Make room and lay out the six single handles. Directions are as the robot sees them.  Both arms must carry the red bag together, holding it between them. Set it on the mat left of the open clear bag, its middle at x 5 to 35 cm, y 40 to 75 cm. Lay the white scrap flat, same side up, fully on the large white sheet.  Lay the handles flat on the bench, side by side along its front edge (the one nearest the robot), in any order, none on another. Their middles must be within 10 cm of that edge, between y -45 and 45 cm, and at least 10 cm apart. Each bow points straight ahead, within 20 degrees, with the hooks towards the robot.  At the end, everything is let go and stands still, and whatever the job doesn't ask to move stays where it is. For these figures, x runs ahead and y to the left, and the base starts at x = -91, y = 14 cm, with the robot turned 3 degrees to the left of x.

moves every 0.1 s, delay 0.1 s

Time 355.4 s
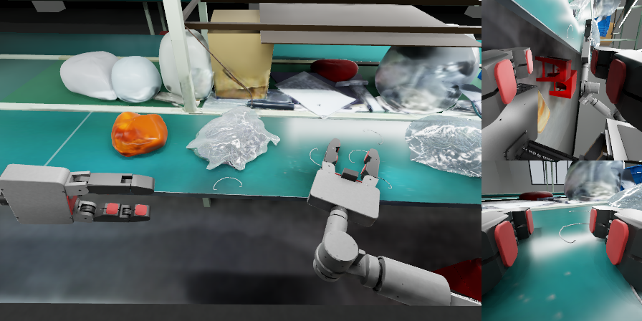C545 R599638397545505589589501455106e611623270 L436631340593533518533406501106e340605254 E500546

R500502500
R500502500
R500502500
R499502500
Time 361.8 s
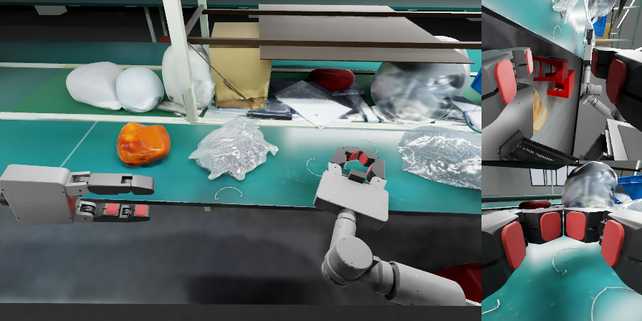C546 R602632393544505590590501456002e616621268 L436629338592533519533406501106e342602251 E500546

R500482500e500482500 L500482500e500481502
R500481500e500482500 L500482500e500482502
R500482500e500482500 L500482500e500482502
R500482500e500482500 L500481500e500481502
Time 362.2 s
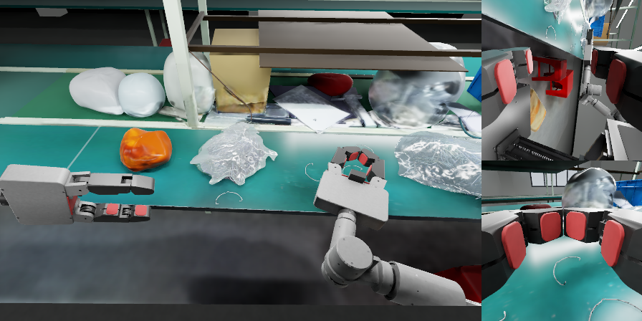C546 R603635393545505589589501455002e616624268 L436632340593533519533406501106e341605253 E500546

R500482500e500482500 L500482500e500481502
R500482500e500482500 L500482500e500482502
R500481500e500482500 L500482500e500482502
R500482500e500482500 L500482500e500481501
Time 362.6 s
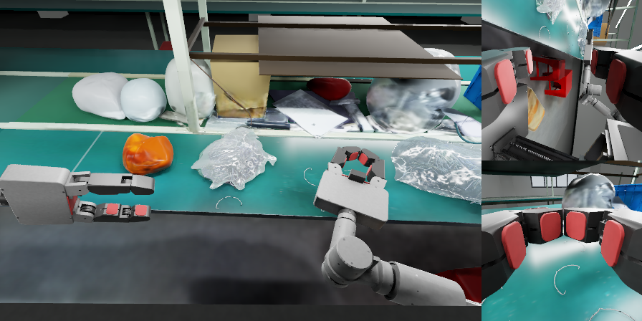C546 R602634388546505589589501454002e614623263 L435631337593533518533406500106e340604251 E500546

R500482500e500482500 L500482500e500481501
R500482500e500482500 L500482499e500482501
R500482500e500482500 L501481500e500482501
R500482500e500482500 L500482500e500481502
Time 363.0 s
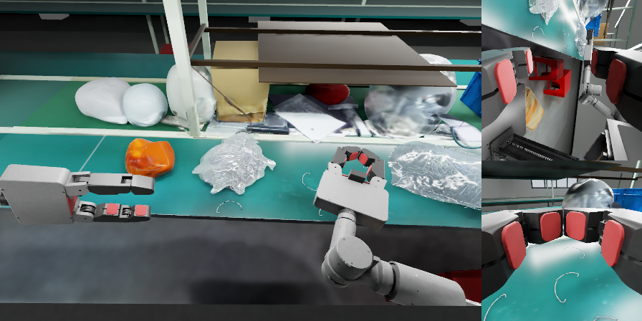C546 R603635391546505589589501454002e615625265 L436632340593533518533406501106e341606254 E500546

R500482500e500483500 L500483500e500482502
R500489500e500490500 L500490500e500489502
R500496500e500496501 L500496500e500496502
Re500499501 Le500499502
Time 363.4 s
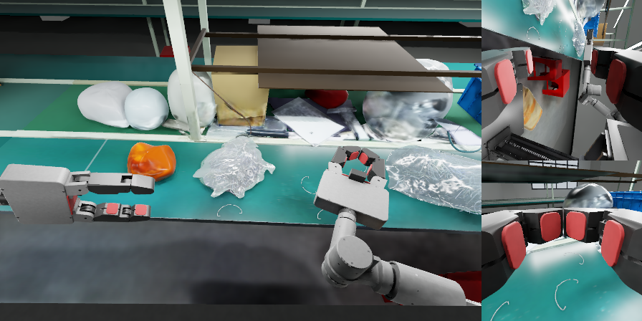C546 R606636390546505589589501454002e618625265 L439633339593533518533406500106e343607253 E500546

Re500500500 Le500499502
Re500500500 Le500499502
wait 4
B501505500
B502510500
B503514500
B504518500
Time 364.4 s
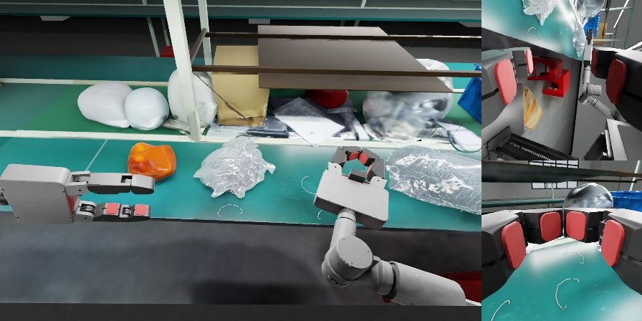C546 R605636390546505589589501454002e617625265 L438633339593533518533406500106e342607253 E500546

B504519500
B504519500
B504519500
B504519500
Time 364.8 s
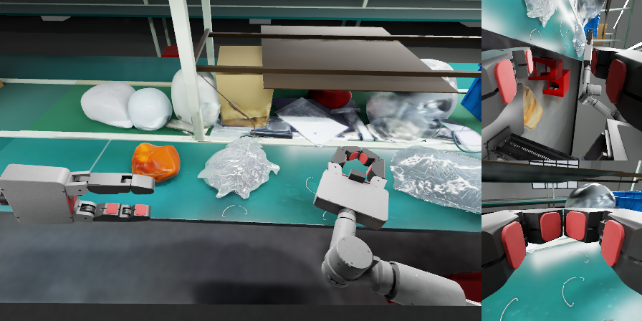C546 R601637388545505589589501455002e614626263 L435634336593533518533406501106e340607249 E500546

B504519500
B505520500
B505520500
B505520500
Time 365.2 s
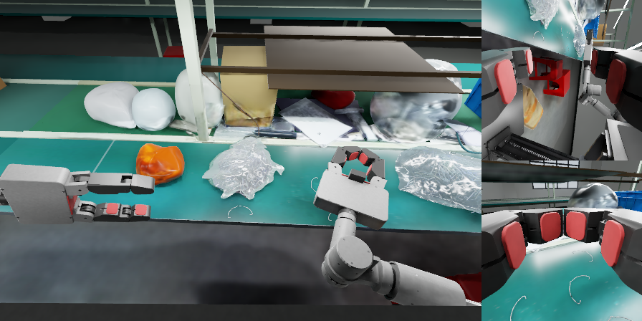C546 R608636388546505589589501454002e619625263 L441633338593533517533406500106e345606252 E500546

B505519500
B504519500
B504519500
B504519500
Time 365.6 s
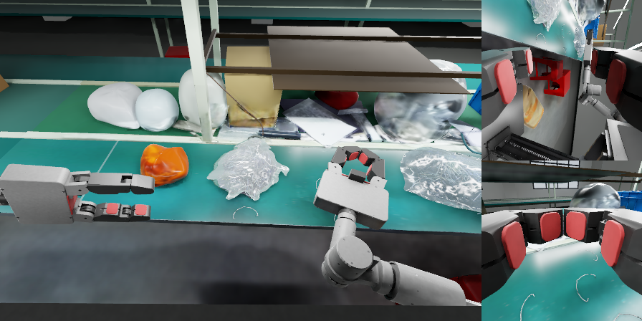C546 R601634397545505589589501455002e615623272 L435631343593533519533406501106e340604256 E500546

B504520500
B505520500
B505520500
B505519500
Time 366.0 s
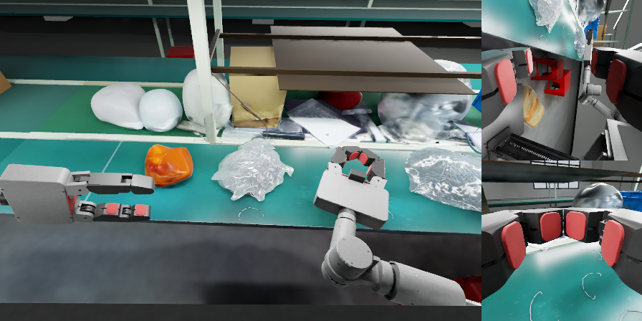C546 R601635391545505589589501455002e614624266 L435632339593533519533406501106e340605251 E500546

B505519500
B504519500
B503514500
B502510500
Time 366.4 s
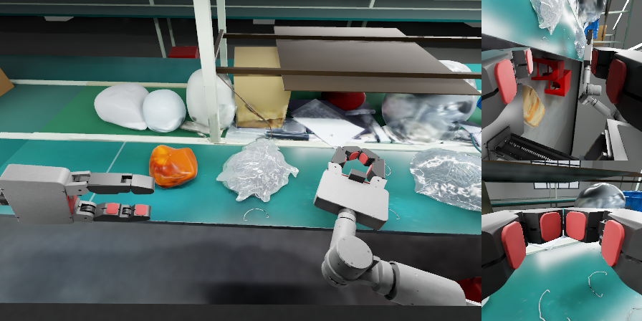C546 R603638394545505589589501455002e617627269 L437635342593533518533406501106e342608255 E500546

B502506500
hold
hold
hold
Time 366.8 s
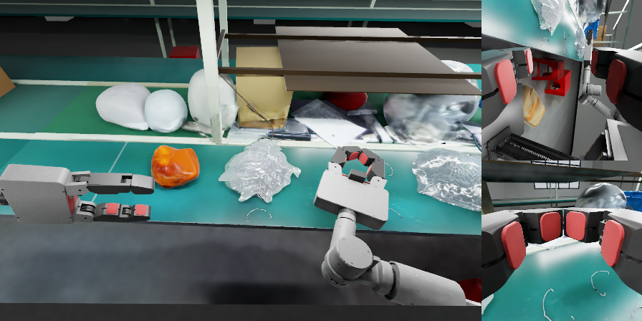C546 R604638394545505589589501455002e617627269 L438635342593533518533406501106e343608255 E500546

hold
R501500500500500499499e500500500
R502502501500500496499e501499500
R504503502499500493499e502499501
R505504502499499489499e503498501
R508506503499499485499e504498501
R510506504498500481499e504498502
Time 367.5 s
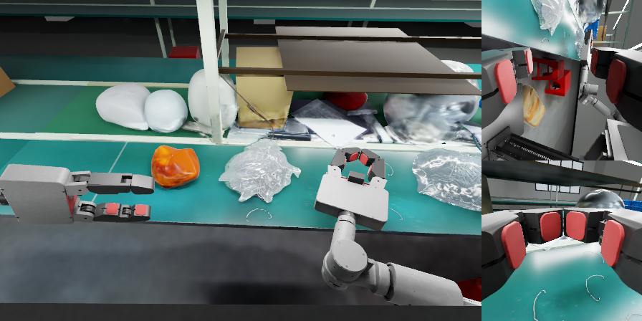C547 R604639391544500590589487456002e617626265 L436634337593533519533406501106e341607249 E500546

R511505504498500478499e504497502
R512504505499499475499e506497502
R515504505499498472499e508496502
R516503506499498469499e509496502
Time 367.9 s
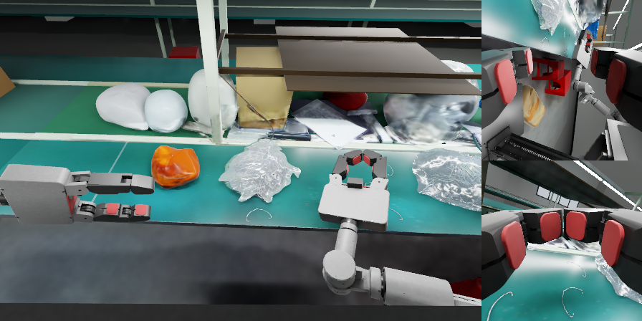C547 R610642392541487590579456458002e619625266 L436634337593533519533406501106e341607249 E500546

R516501506499499466499e507496502
R515498506499499464499e507496502
R514496507500498462499e509496502
R514494507500498460499e510496502
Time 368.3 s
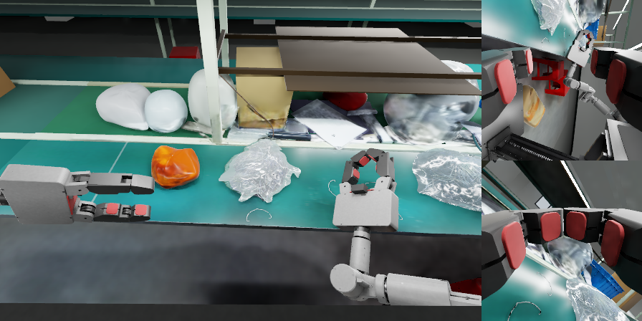C547 R616641395527470591547421460002e622623266 L436634337593533519533406501106e341607249 E500546

R512492507501498458499e510495502
R509491507502497457499e510496501
R500500500500500500499 B500500500
R500500500500500500499
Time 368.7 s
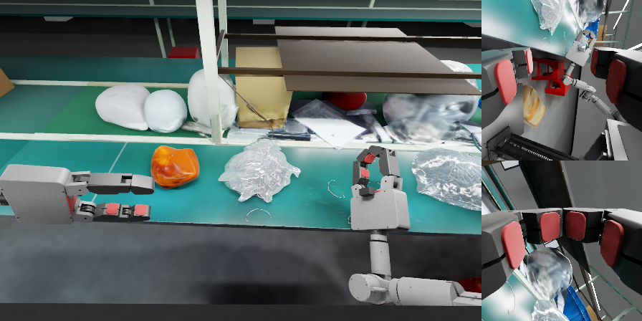C547 R616638394517462591537417459002e623623267 L436634337593533519533406501106e341607249 E500546

R486503501500498495499
R492503499
R497501499
hold
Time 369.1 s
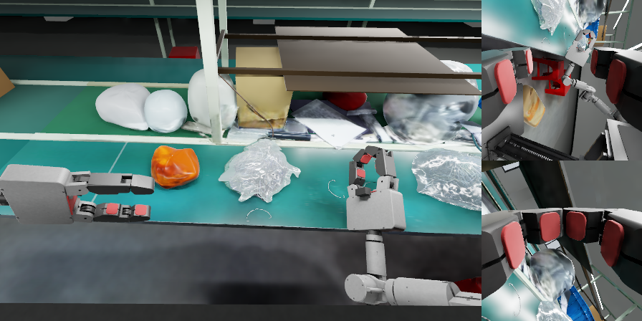C547 R613639395514462591533415459002e623623267 L436634337593533519533406501106e341607249 E500546

hold
hold
R501505507497500494540
R503509515494499489540
R504514523491498483540
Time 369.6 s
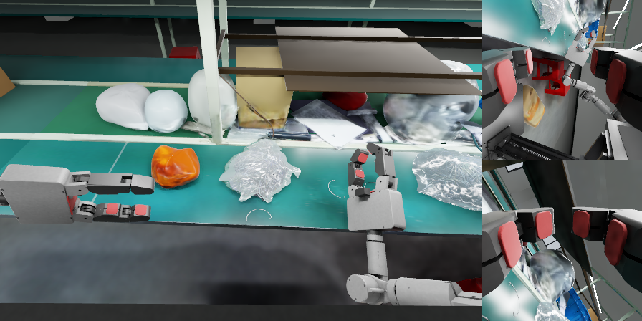C547 R612641397510465593530412463049e624622267 L436634337593533519533406501106e342607249 E500546

R500500500500500500540
R500500500500500500540 B500500500
R510502505498502492531
R505499499499501497531
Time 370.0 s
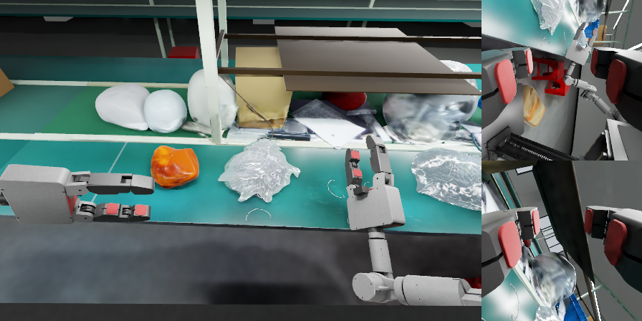C546 R615642404508467594522409466099e629621272 L438635342593533518533406501106e343608255 E500546

R501499499500500500510e502499499
hold
hold
hold
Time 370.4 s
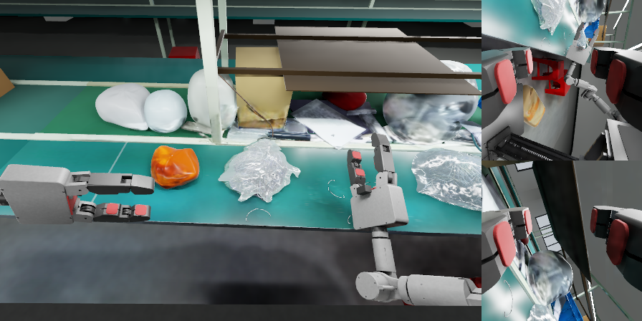C547 R613641399508467594522409466106e630619268 L436634337593533519533406501106e341607249 E500546

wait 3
R500491500
R500480500
R501472500
R502469500
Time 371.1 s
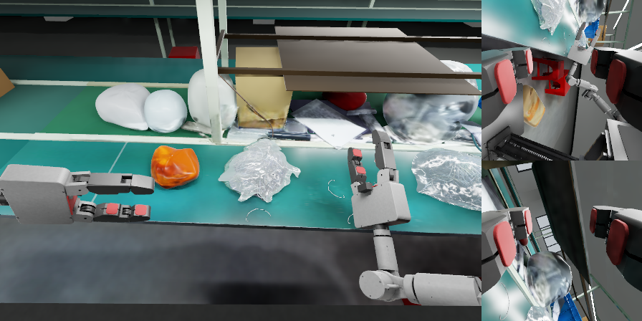C547 R613635399508467594523409466106e636616268 L436634337593533519533406501106e341607249 E500546

R502475506498500493500
R503481512497499487500
R504491518495498479500
R506499522494498473500
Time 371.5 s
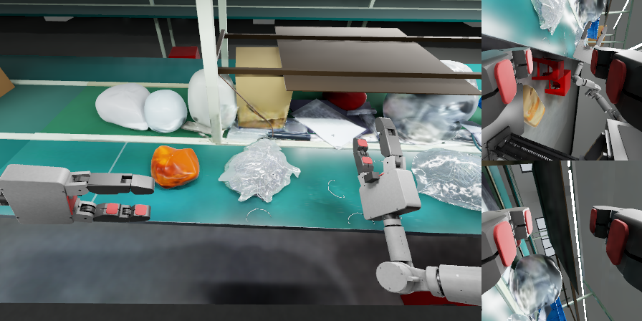C547 R614626404501471596507405471106e647607268 L436634337593533519533406501106e341607249 E500546

R507506523492498466500
R509508523492497460500
R510508517493497464500e528471489
R509507511495497470500e522477488
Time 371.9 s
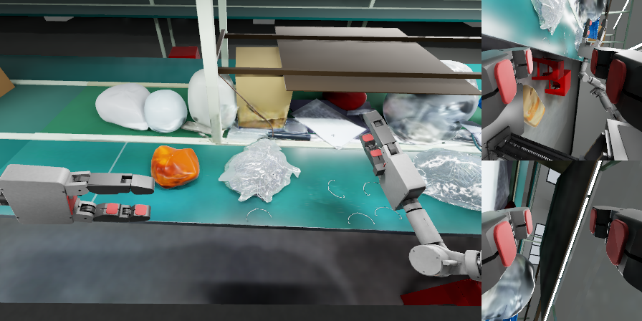C547 R617629413486485598458411481106e659595267 L436634337593533519533406501106e342607249 E500546

R507510507495496467500
R509512506495495462500
R510511503496493461500
R508511500497492461500
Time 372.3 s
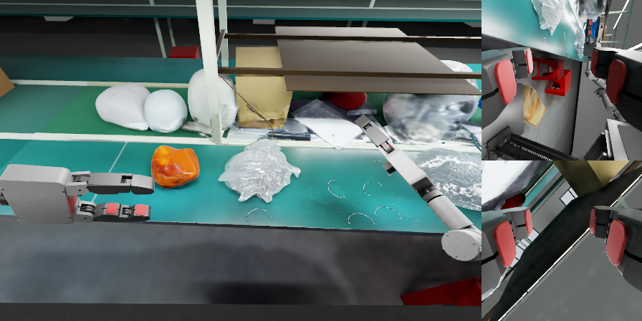C547 R619634415475503597421442481106e667584262 L436634337593533519533406501106e342607249 E500546

R507512497498491462500
R506510496498490463500e511487482
R505509495499489463500e509492481
R503511493500488464500
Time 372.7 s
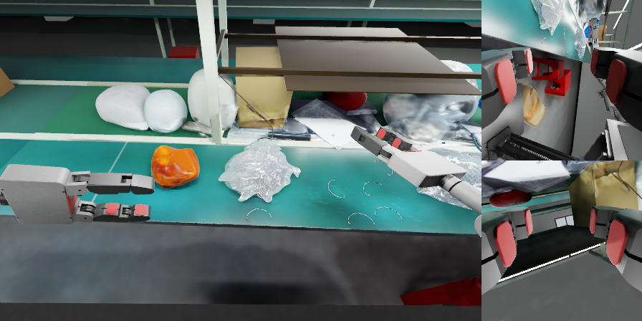C547 R621637414468521592405491469106e672576257 L436634337593533519533406501106e342607249 E500546

R502510492501487465500
R502507491501486465500
R501503493501487470500
R501502495501489476500e501502495
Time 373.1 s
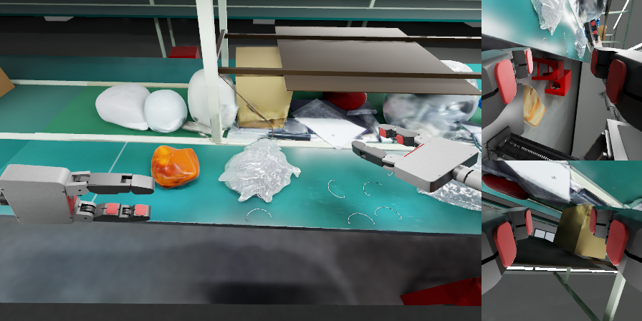C547 R622642410465537586419535452106e674572254 L436634337593533519533406501106e342607249 E500546

R501502495502487474500e500504496
R500505493503484469500
R499503493503482469500
R498499494503482471500
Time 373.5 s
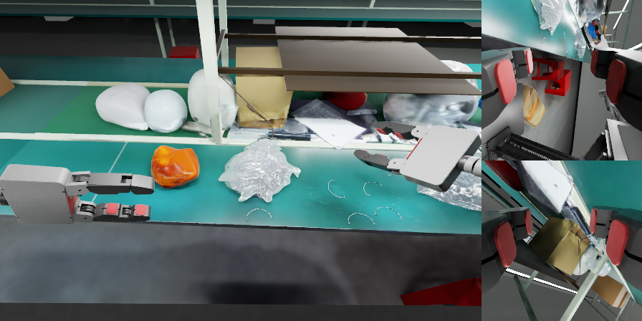C547 R621643407465550580453565439106e674572254 L436634337593533519533406501106e342607249 E500546

R496498494504482474500e497506505
R496499495504482474500e496510506
R493501494503481476500
R492502493503481477500
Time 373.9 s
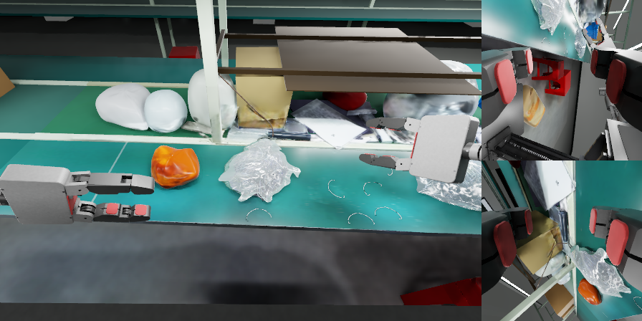C547 R619643405465559573498577437106e673572257 L436634337593533519533406501106e342607249 E500546

R488504492503481481500
R486506491503481483500e494511510
R484509490502484488500e493516509
R483512489501486491500
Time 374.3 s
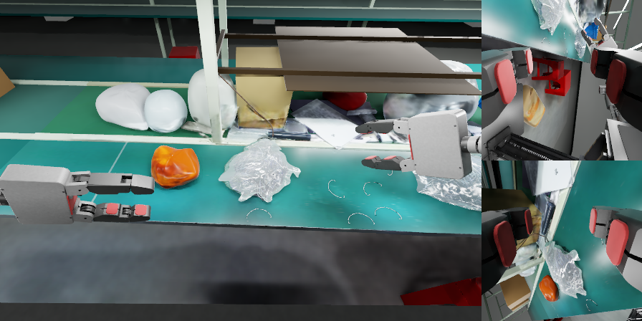C547 R614643402462564567533577445106e671574261 L436634337593533519533406501106e342607249 E500546

R476520483500484493500
R469525478499481494500
R466526475499483498500e490522507
R465526474499485501500e490526504
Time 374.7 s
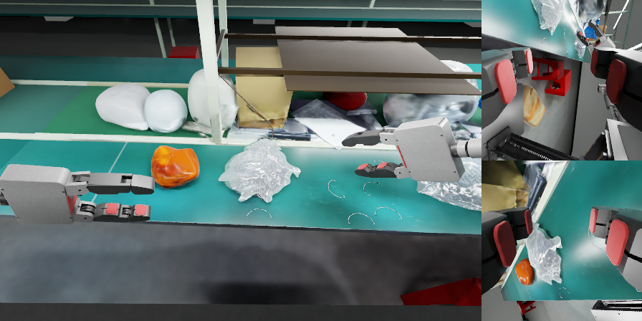C547 R602652394453568556551573455106e669579264 L436634337593533519533406501106e342607249 E500546

R470524477498489502500
R476518481498492502500
R488509490499496501500
R497502497
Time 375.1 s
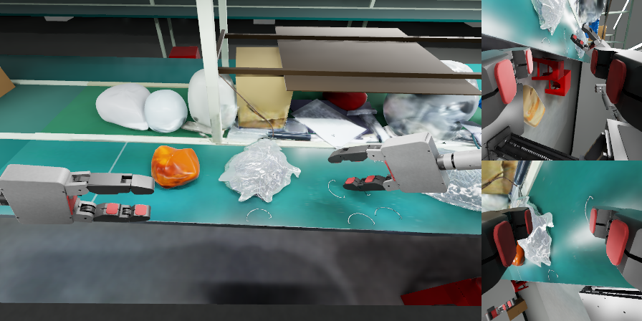C547 R593661386445568548555573460106e666584265 L436634337593533519533406501106e342607249 E500546

hold
hold
R496507501500493499500
R492514502499486499500
R491517502499487499500
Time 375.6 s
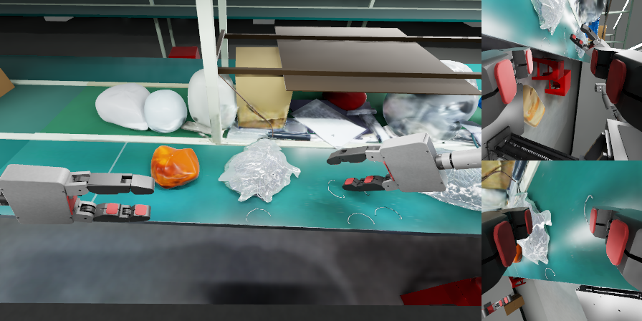C547 R593664387442569543560572465106e663586269 L436634337593533519533406501106e341607249 E500546

R490517500500491500500
R495513500500495500500e485513511
R498508500e490514504
R499504500
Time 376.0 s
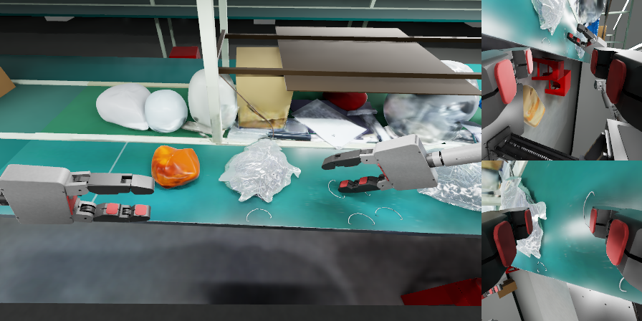C547 R590668387438569538562572470106e656588277 L436634337593533519533406501106e342607249 E500546

R499502499
hold
hold
hold
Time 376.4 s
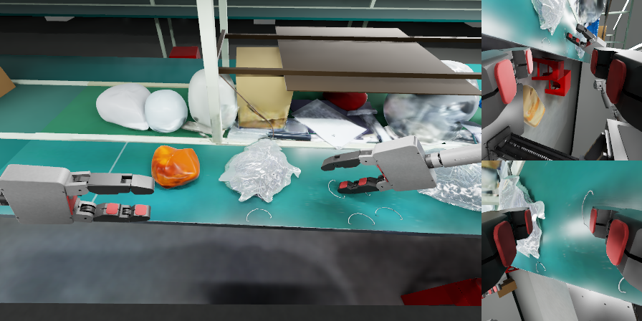C547 R590669387438569537563572470106e655590277 L436634337593533519533406501106e342607249 E500546

hold
R500501500
R501502500
R500502500
R500502500
R500502500e496509499
R500503500e495510499
R499504500
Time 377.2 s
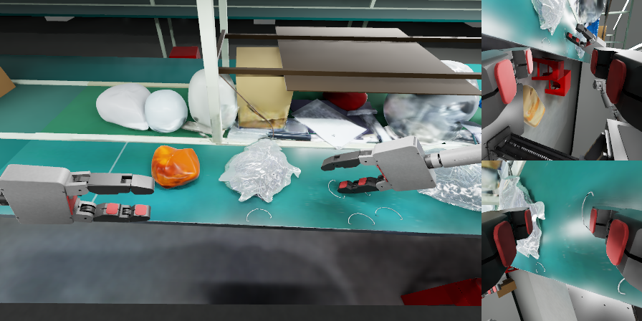C547 R590669387438569538563572471106e655591277 L436634337593533519533406501106e342607249 E500546

R499503500
R500503500
R500503500
R500502500
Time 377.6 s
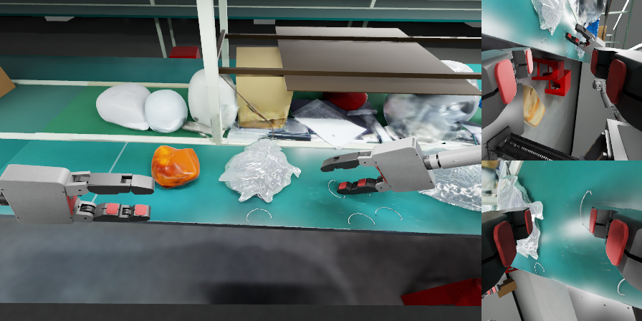C547 R590671387438569537562572470106e654593277 L436634337593533519533406501106e342607249 E500546

R500502500e497508499
R500500500
R500500500
hold
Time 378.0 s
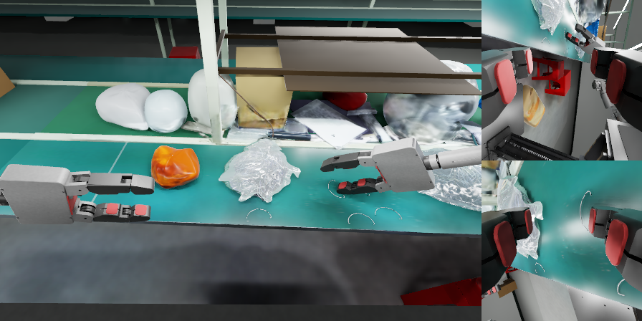C547 R590671387438569537562572470106e653594277 L436634337593533519533406501106e342607249 E500546

hold
R499500498
R499501496
R499501494
R498501492
R498501489500504500500
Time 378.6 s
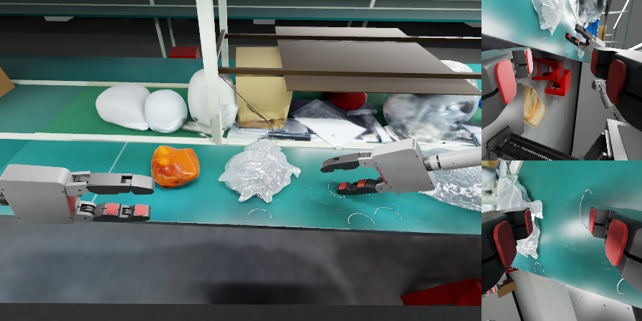C547 R590671386438569538563572470106e655596274 L436634337593533519533406501106e342607249 E500546

R498503488500507500500
R498505488500508500500e512513470
R497504489500509500500e510511471
R499503493499506500500
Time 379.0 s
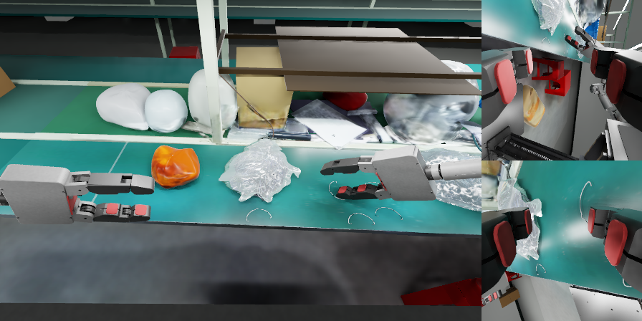C547 R589671382443569545559572464105e659599264 L436634337593533519533406501106e342607249 E500546

R498503493499506501500
R495502492500507500500
R497503492500506500500
R497502493499507500500
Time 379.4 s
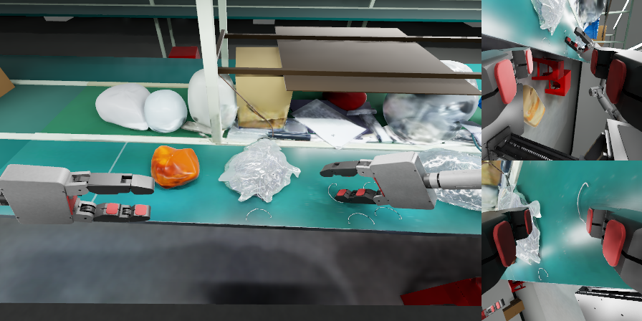C547 R587671379447568550556573460106e662600257 L436634337593533519533406501106e342607249 E500546

R496503493499509500500
R497503494500508500500
R498503495500510500500
R497502494499512500500
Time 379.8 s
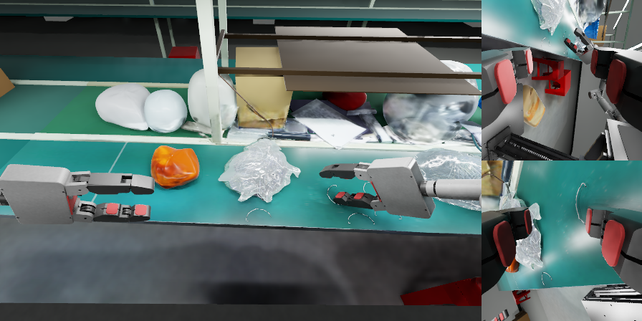C547 R587671377454568557550573453105e663601251 L436634337593533519533406501106e342607249 E500546

R497502494499511500500
R499501496500507500500
R499500497500506500500
R497501496499507500500
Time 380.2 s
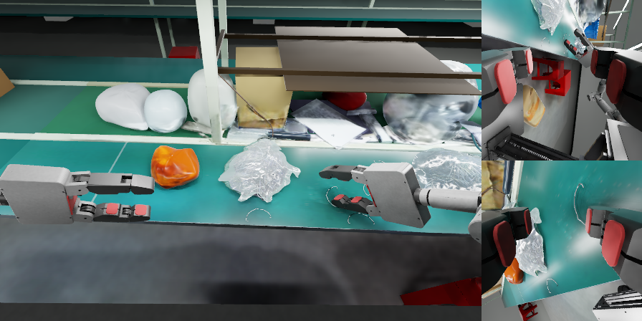C547 R586671376461569561543573447105e662604247 L436634337593533519533406501106e342607249 E500546

R497502496499508500500
R497502496500508500500
R498502496500506500500
R497501497499506501500
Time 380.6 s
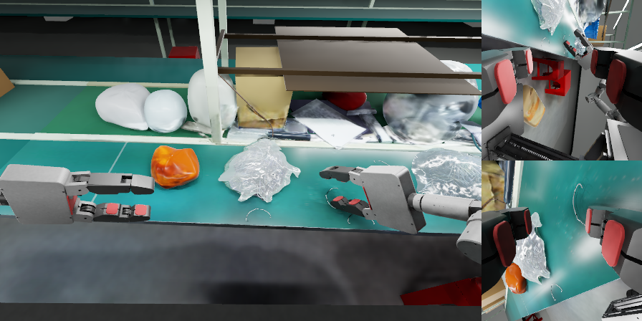C547 R585671374467569565539573443105e658609246 L436634337593533519533406501106e342607249 E500546

R497500497499507501500
R497500497499507500500
R497501496500507500500
R496502496500507501500
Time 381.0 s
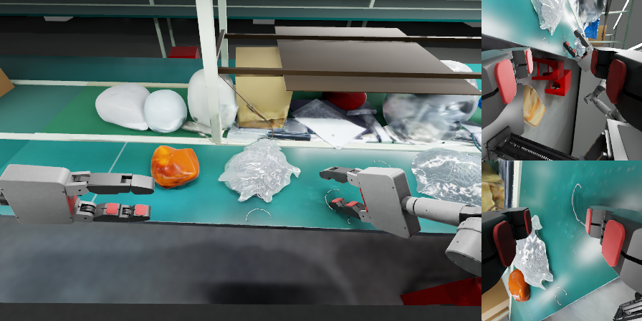C547 R584671373474569568533572439106e654614246 L436634337593533519533406501106e341607249 E500546

R497502497499505501500
R497503497499505500500
R497502497500506500500
R498501499500503500500
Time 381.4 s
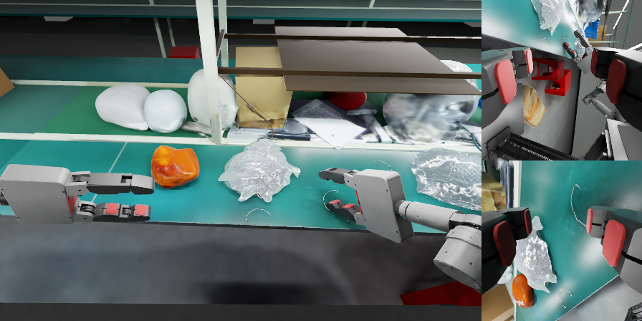C547 R582671372479569570527572437105e650617245 L436634337593533519533406501106e341607249 E500546

R498501499
hold
hold
R500500500
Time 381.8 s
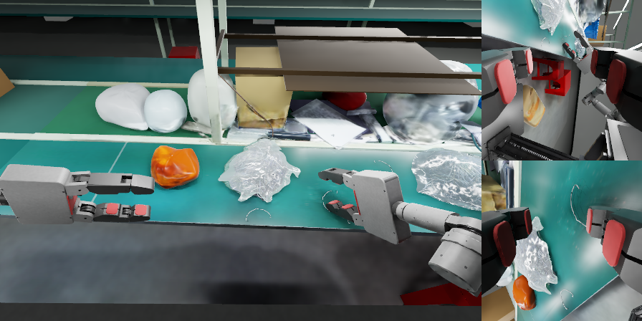C547 R582671372479569569527572436106e648618246 L436634337593533519533406501106e341607249 E500546

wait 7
R499500499
R498500499
R496500498
R493500496
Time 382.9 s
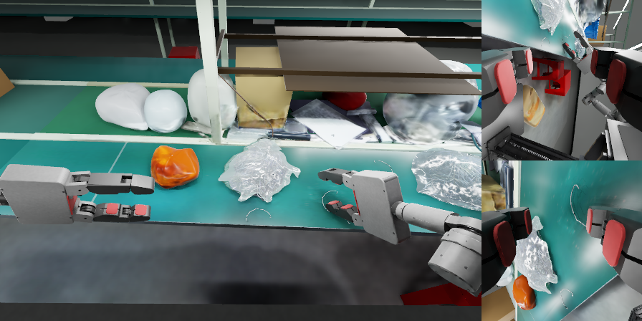C547 R581671371479569569527572436105e647619246 L436634337593533519533406501106e341607249 E500546

R490500494
R487500493
R491501496
R492500497
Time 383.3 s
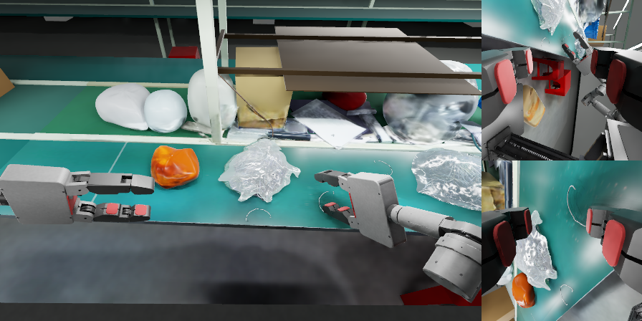C547 R576671369479569569527572436106e644621246 L436634337593533519533406501106e341607249 E500546

R489500495e487509498
R491500496e488508497
R491501497500503500500
R491500497500506500500
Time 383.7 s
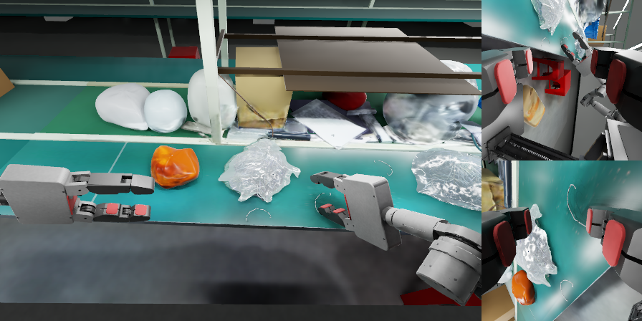C547 R573671368480569570526572436106e639624246 L436634337593533519533406501106e341607249 E500546

R488499496500508500500
R488502495500510500500
R487502496501510500500
R487502496501510500500
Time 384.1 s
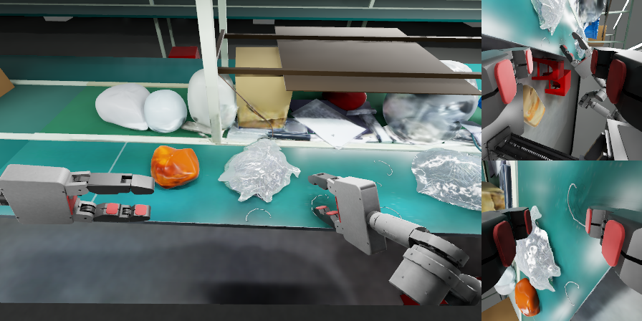C547 R569671366490569572518572433103e626629248 L436634337593533519533406501106e341607249 E500546

R488501497500511501500e457511502
R487510491498515500500e444513502
R484502495499512500500
R487499500500511500500
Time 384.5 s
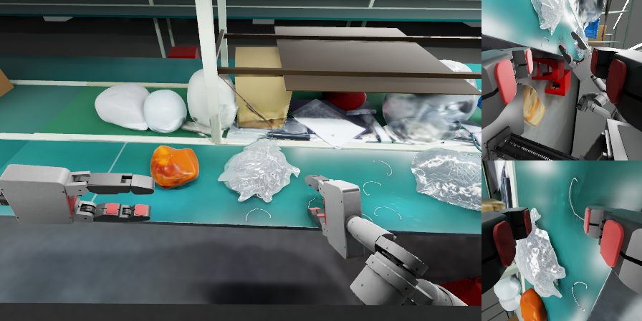C546 R566672369501569572507572431104e612633254 L438635342593533518533406501106e343608255 E500546

R488499501500512500500
R487499500500512501500
R481504497499513501500e461494513
R484500500500513500500
